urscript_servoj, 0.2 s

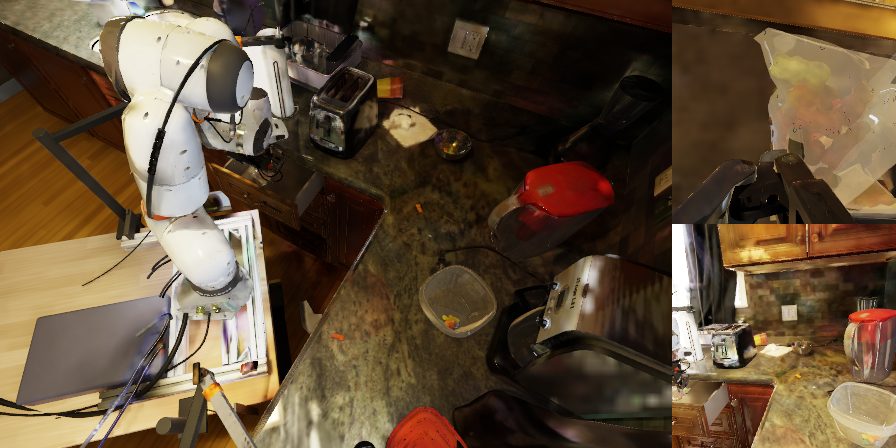R joints 30 12 36 -152 -4 164 12, 139 410 158, -11 9 -99, -83 55 14, 44. Camera 229 -403 1067, 11 51 -85, 98 -21 0
servoj([0.5178, 0.2111, 0.6259, -2.6575, -0.0758, 2.8661, 0.2073])
rq_move(129)

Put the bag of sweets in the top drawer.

servoj([0.7071, 0.4753, 0.3899, -2.5182, -0.2552, 2.9812, 0.3305])
rq_move(243)
